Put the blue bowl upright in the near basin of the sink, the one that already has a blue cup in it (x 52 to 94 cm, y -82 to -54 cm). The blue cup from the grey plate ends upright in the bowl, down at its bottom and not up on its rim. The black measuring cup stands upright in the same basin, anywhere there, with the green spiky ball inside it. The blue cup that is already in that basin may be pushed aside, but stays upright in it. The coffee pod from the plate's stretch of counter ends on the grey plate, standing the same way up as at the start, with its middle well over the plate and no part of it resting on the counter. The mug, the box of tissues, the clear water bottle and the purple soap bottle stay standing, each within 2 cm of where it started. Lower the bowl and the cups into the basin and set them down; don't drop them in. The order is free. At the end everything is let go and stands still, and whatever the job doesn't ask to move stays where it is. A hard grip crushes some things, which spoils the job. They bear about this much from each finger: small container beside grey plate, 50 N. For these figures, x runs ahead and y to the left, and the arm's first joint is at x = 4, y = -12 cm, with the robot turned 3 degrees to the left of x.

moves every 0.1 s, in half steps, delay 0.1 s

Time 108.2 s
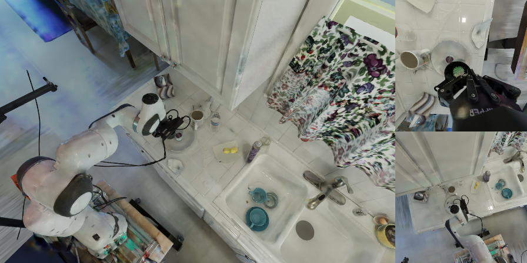C563 R458763381504600502434504425004e400649285

R565496424
R565496424
R565496424
R563496425
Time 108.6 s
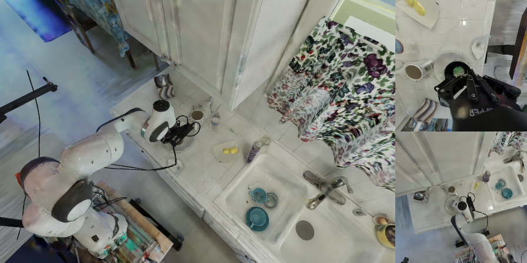C563 R471763370503600502434503425004e402649283

R563496425
R564496428
R564496430
R565496432
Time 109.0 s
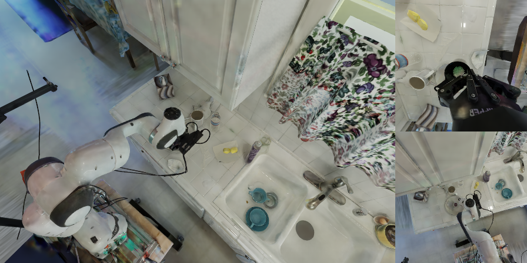C563 R481763362503600502434503425004e404649282

R569496435
R570496438
R575496441504498499496
R577500442
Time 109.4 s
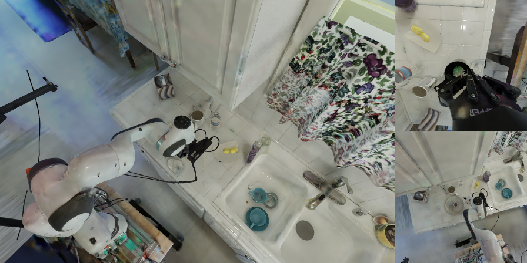C563 R491762352503600502434504425004e406649280

R579502444
R581504443
R583506445
R581506445
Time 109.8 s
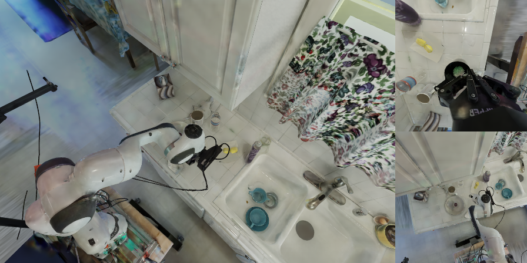C563 R503761343504600503435505424004e409649280

R581508445
R581510443
R581510445
R581514445
